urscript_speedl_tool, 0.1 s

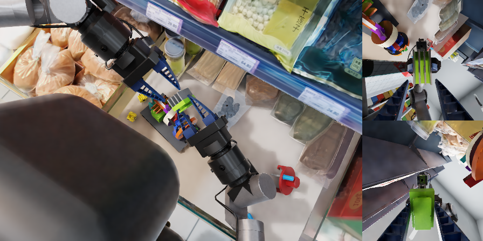R 9 663 277, -57 -26 78, -72 61 -32, 38. L -30 624 290, 69 60 -41, 72 -61 32, 48. Camera 886, 0 94 33, 100 0 0

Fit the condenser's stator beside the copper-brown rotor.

speedl(in_tool([0.000, 0.000, 0.000, 0.00, 0.00, 0.00]), a=5) # right
rq_move(255) # right
speedl(in_tool([0.002, 0.004, 0.046, 0.00, 0.00, 0.00]), a=5) # left
rq_move(131) # left
